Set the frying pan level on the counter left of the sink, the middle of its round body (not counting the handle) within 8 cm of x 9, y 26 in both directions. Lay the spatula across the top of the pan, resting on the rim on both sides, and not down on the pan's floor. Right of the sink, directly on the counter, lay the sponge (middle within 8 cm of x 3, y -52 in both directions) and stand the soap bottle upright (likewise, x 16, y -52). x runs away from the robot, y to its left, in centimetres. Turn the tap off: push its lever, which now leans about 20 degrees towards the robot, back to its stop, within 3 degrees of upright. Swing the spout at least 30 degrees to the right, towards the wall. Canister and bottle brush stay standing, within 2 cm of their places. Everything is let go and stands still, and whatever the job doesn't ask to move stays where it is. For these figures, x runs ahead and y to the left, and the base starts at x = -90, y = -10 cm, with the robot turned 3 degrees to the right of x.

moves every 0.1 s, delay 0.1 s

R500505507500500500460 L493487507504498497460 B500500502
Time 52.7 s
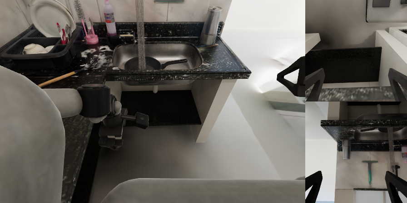C546 R578548315501560580400500501089e613565223 L469618319499600499499499400089e414528267

R498512514499500500460 L487476512507497495460
R496517522500499500460 L476460522512495493460
R496519527500499500460e504503514 L472453524514494490460
R496521528500499499462e505501515 L467447528516493490462e505456456
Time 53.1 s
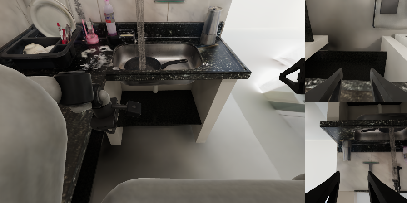C546 R579555323501561579400500501023e614565225 L463604327511599513505513401021e412519257

R496517528501499499478 L467448526515492491478
R495513524 L467446529515492491500
R493511520 L468445530516493491500
R491500514 L470448529516492490500
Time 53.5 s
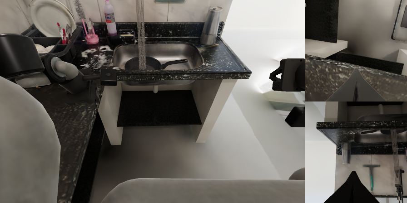C546 R578561334501560580400500502000e616564231 L452584338524591534517530406000e414508244

R490493509 L472449529515492490500
R491487508 L481453533515493490500
R493486509 L488455536515493491500
R490483512 L500461539514494491500
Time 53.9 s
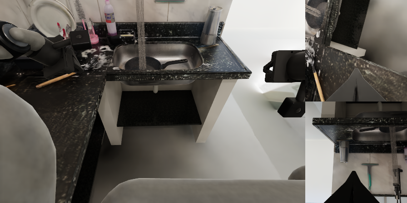C546 R575557338500560580400500500000e618558236 L443565351531578554533545417000e415505240

R488479515 L508463543514496490500
R485475519 L520468546514496490500
R483475522 L524472549513495491500
R482475526 L532477551512496490500
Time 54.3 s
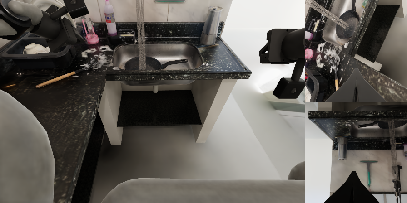C546 R570548346500560580400500500000e620546245 L448550370535561571545556430000e414508250

R481477527 L533478553512496490500
R480480528 L534482552511496490500
R479482528e488470529 L535482552512496490500
R481486528e487476528 L530486542510496492500
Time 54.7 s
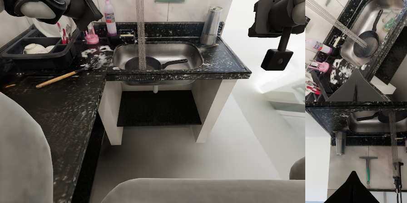C546 R564537358502559581400501501000e618532256 L461539391536542583557561445000e415515267

R481496526 L524491533507497493500e513513533
R490500499496499500500 L512497518503499497500e509505517
R497487472 L504498506
R503478459
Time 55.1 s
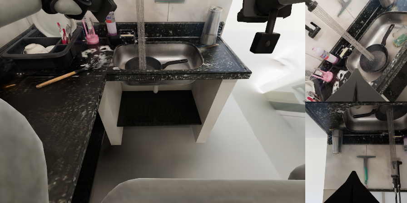C546 R561532359500561579400500500000e616526260 L467535399536535586562560449000e419519277

R503480459
R502490476
R500498492
R499504499
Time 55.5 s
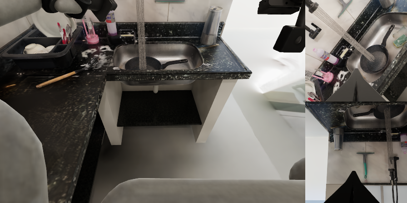C546 R562526349500560580400499500000e618529255 L468535399537535586562560449000e419518277

R499504499
R499504499
R500504499
R500503499
R500502499
hold
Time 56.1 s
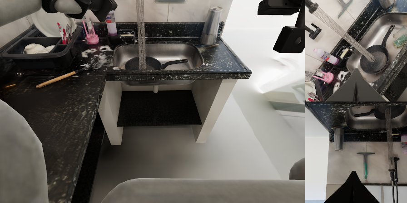C546 R562526349500560580400500501000e618529255 L468535399537535586562560450000e419518277

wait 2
R500500500e500500500
R499499501500501502500e500500499
R499496503500501506500e501499498
R500494505500502509500e502499498
R498488505501502513500e502500497
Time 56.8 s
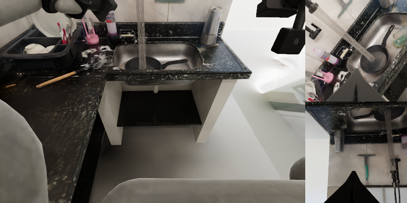C546 R562527350499562578400494503000e619529255 L468535399537535586562560450000e419518277

R496485505501501516500e502499496
R496483507501501518500e503499496
R496477507502502520500e503499497
R494472507503502522500e503500497
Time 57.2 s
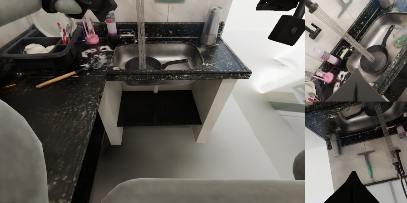C546 R561522352487560579405471506000e620529254 L468535399537535586562560450000e419518277

R494471509503501525500e503501498
R494468509504501527500e503502499
R494465509504501528500e504502500
R492462508504500529500e503501502
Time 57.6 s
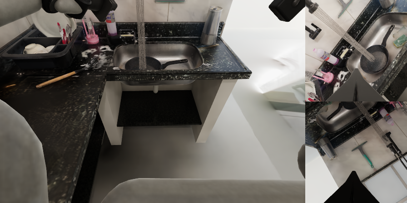C546 R559512357468550581422438507000e621529254 L468535399537535586562560450000e419518277

R492459508504500530500e503502504
R490458507504500530500e503503507
R487454505505499530500e501504510
R484447501507499530500e499502511
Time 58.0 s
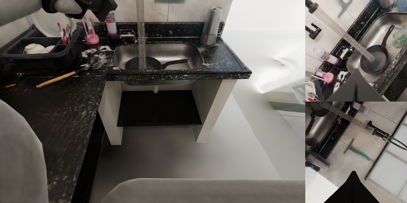C546 R556501361451532581456411508000e621530256 L468535399537535586562560450000e419518277

R484451501505499529500e498499511
R480463502502498528500e497498514
R477467501501498526500e495497516
R472468497500498524500e494495517
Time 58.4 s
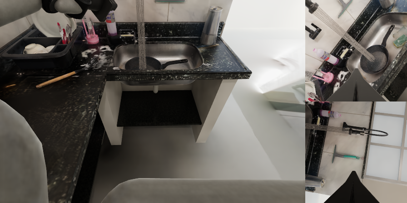C546 R548488364442509581494400507000e620530261 L468535399537535586562560450000e419518277

R468473495499497521500e492493518
R464479493498497518500e491491518
R462484492496498516500e489489518
R459489488496498513500e488487517
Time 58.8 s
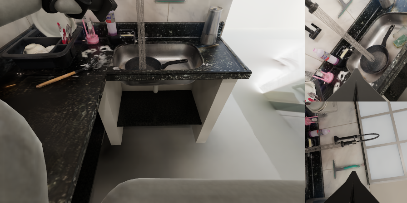C546 R534484363439499579520403515000e617527268 L468535399537535586562560450000e419518277

R457494485496498509500e487486516
R458500483496499506500e487485515
R459504482496499504500e486484513
R461508480496499502500e486484512
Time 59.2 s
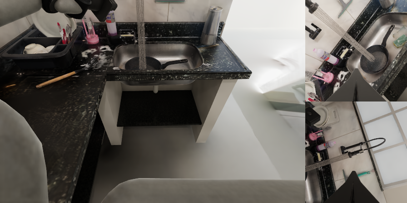C546 R517487358437501577529407524000e612522274 L468535399537535586562560450000e419518277

R465510480496500499500e486484510
R469511480497500498500e486484509
R473511481498501497500e487485507
R478512483499501497500e488487506
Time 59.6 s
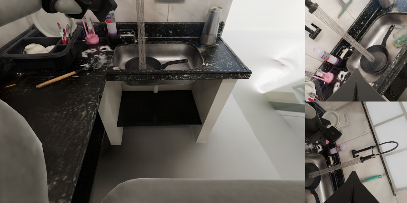C546 R504495351437509577526409532000e607516278 L468535399537535586562560450000e419518277

R482509485500501497500e490489504
R487507488500501497500e492491503
R491504491e494493502
R495501495501501499500e497496501
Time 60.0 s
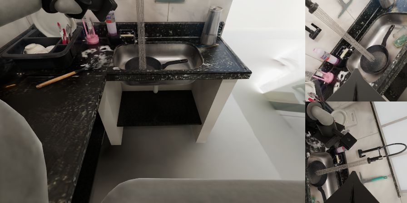C546 R497500345437514577521408534000e604513279 L468535399537535586562560450000e419518277

Re498498501
R500496500
R501497501
R502497501
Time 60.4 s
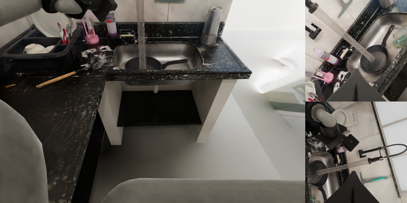C546 R497500345438514577521408534000e603512280 L468535399537535586562560450000e419518277

R501497501
R501498501
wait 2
B505500500
B510500501
B514500501
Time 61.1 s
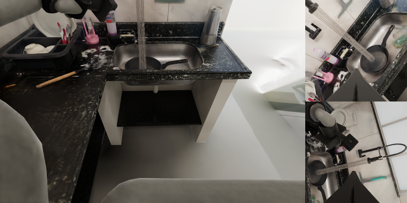C546 R497500345438514577521408533000e603512281 L468535400537535586562560449000e419518278

B518500501
B519500501
B519499501
B519499501
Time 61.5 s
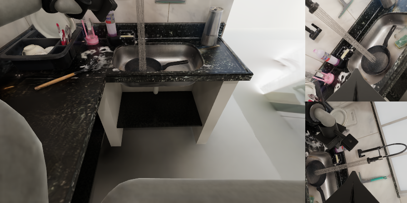C546 R497498349437514577521408533000e604510285 L468534404536535587562560450000e420517280

B519499502
B519499502
B519499502
B519499501
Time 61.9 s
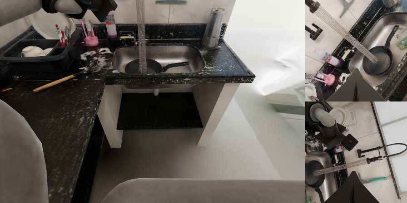C546 R497501346436514576521408534000e604512283 L466536400535535587563560451000e421519276

B519499501
B519499501
B519499501
B519499501
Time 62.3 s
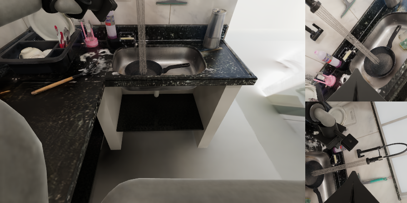C546 R497497351438514577521408533000e603509286 L467532405536535586562560450000e419516282

B518499502
B518499501
B518499501
B519499502
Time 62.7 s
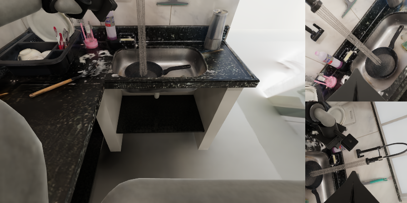C545 R496500348437514576521408534000e603512285 L466535402535535587563560451000e420518279

B519498502
B519498501
B519498501
B519499501
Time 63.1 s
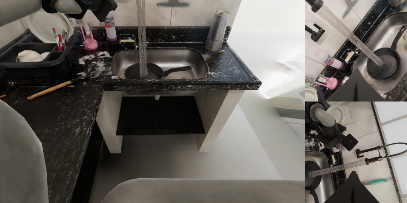C546 R501501349439514578522408533000e606513283 L472536404537535586561560449000e423519282

B519499501
B519499502
B519499502
B519499501
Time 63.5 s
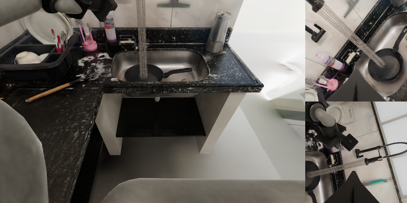C546 R498504345438514577521408533000e605516280 L469539399536535587562560450000e421523276

B519499501
B519499502
B519499502
B519499501
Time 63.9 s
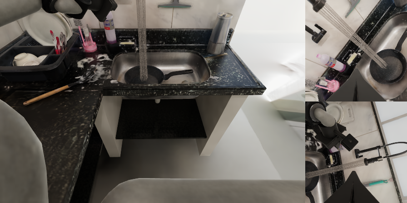C545 R498500347439514578522408533000e603511280 L469535401538535586561560449000e420518279

B519499501
B519499501
B519499502
B519499502
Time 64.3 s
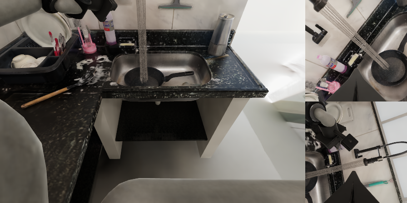C546 R498496348438514577521408533000e604508283 L469532403537535586562560450000e420515280

B518499501
B518499501
B518499501
B519499501
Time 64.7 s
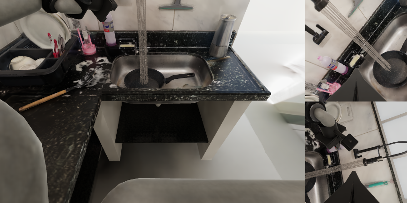C546 R502502347438514577521408533000e608514282 L473537401536535587562560450000e425520278

B519499502
B519499502
B519499502
B519499501
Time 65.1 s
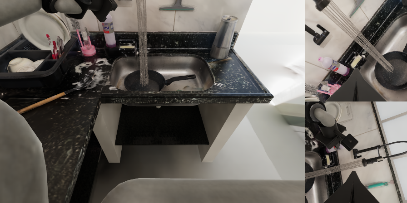C546 R497504346439514578522408533000e602515280 L468539401537535586561560449000e419522278

B519499501
B519499501
B519499501
B519499501
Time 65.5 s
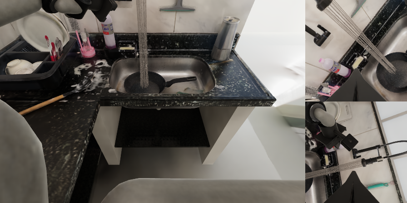C546 R498501347438514577521408533000e604513282 L468536402536535586562560450000e420519279

B519499502
B519499502
B519499501
B519499501
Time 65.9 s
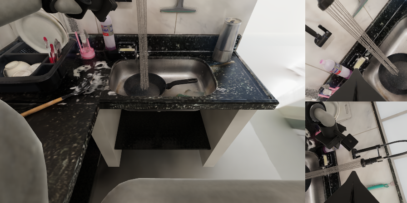C546 R494500346438514578521408533000e600512281 L465535401537535586562560449000e417518278

B519499501
B519499502
B518499502
B518500502
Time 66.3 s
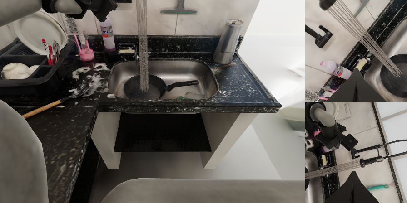C546 R498502346438514577521408533000e604514281 L468537400536535587562560450000e421521277

B518500501
B519500501
B519500501
B519500501
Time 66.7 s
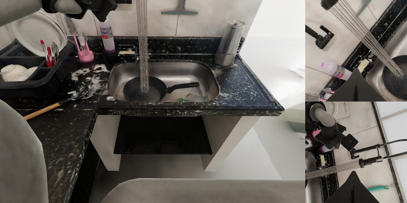C545 R497500351438514578521408533000e603511286 L468535406537535586562560449000e419518283

B519500501
B519500502
B519500502
B519500501
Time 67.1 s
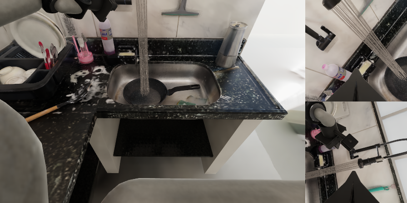C546 R496500348438514577521408533000e603512283 L467535402536535587562560450000e419519279

B519500501
B519500501
B519500502
B519501502
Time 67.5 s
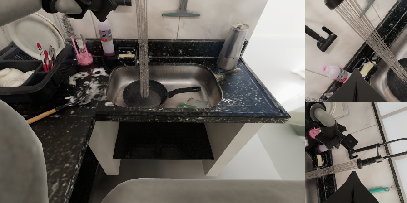C545 R498499347438514577521408533000e605510283 L469534402536535586562560450000e421517279

B519501502
B519501501
B519500501
B519500501
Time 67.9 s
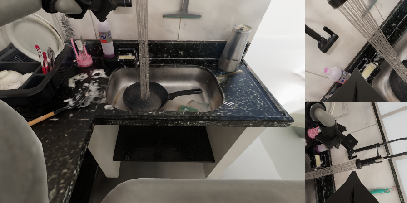C546 R497500348438514577521408533000e603512283 L468535402536535586562560450000e420518279

B519500501
B519500502
B519501502
B519501501
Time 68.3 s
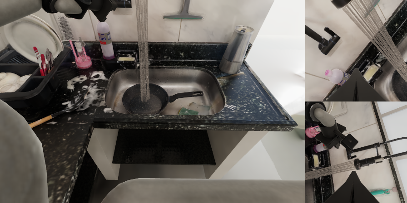C546 R498501348438514577521408533000e605512283 L468536402536535587562560450000e421519279

B519501501
B519500501
B519500501
B518500502
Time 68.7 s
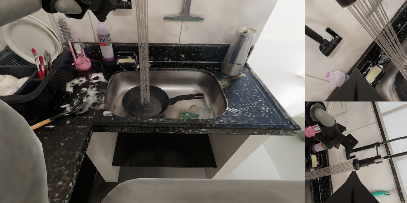C546 R497501346438514577521408533000e603512281 L468536400537535586562560450000e419519277

B519500502
B519501501
B519501501
B519501501
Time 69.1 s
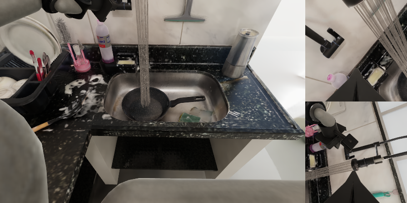C546 R498501347438514577521408533000e604513283 L468536402536535587562560450000e421520279

B519500502
B519500502
B519500501
B519501501
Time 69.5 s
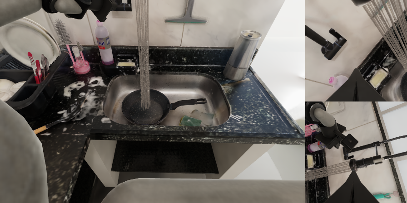C546 R500499347436514576520408534000e607511284 L469535400535535587563560451000e424518276

B519501501
B519501502
B519500502
B519500501
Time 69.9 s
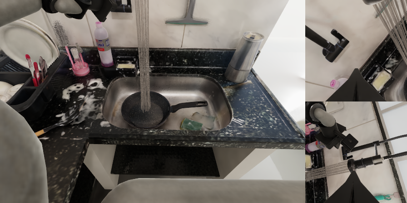C546 R496500346437514577521408533000e602512282 L466535400536535587562560450000e419518277

B519500501
B519500501
B519501501
B518501502
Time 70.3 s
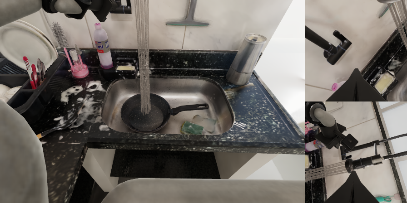C546 R497500348438514577521408533000e603512283 L467535402536535586562560450000e419518279

B518501502
B518501502
B519500501
B519500501
